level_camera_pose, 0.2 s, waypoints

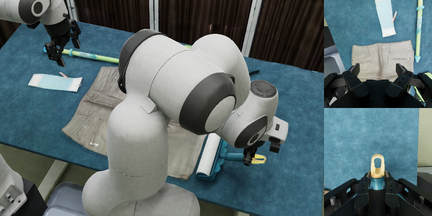R 274 1043 630, 7 100 0, -35 3 -94, 29. L -304 887 923, 13 99 -5, 42 -1 91, 85. Camera 1131, 0 78 62, 100 0 0
R569761407507600500465503406029 L424722481513599495542499591085

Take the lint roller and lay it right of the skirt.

R572755407508600498466500406000
